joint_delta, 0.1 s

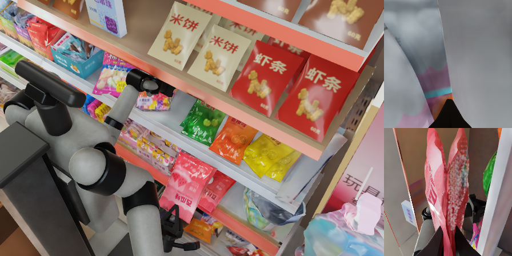R joints 59 70 -20 -120 119 -32 -97, 155 -196 266, 79 21 57, 58 2 -81, 7. L joints 11 -13 -13 -128 -17 75 -2, 535 107 333, 75 -5 -66, -1 -100 6, 0. Camera -287 -585 1365, 51 38 -77, 60 -80 0

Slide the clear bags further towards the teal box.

R500500500500500500500493 L523549468436503489477500
